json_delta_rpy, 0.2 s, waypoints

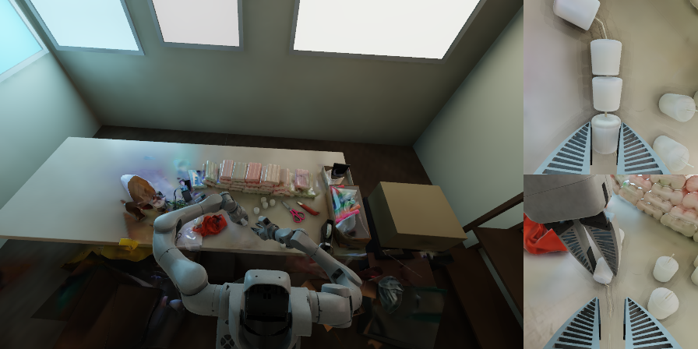R 486 68 56, 47 53 -71, 75 -66 0, 32. L 534 145 27, 15 -23 -96, 54 -79 27, 35. Camera -114 29 1327, 63 1 -78, 6 -100 3

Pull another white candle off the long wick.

{"right": {"position": {"x": 0.0, "y": 0.1, "z": 0.0}, "rotation": {"roll": 0.1, "pitch": 0.0, "yaw": 0.0}, "grip": 0.28}, "left": {"position": {"x": -2.7, "y": -2.7, "z": 2.0}, "rotation": {"roll": 0.0, "pitch": 0.0, "yaw": 2.0}, "grip": 0.24}}
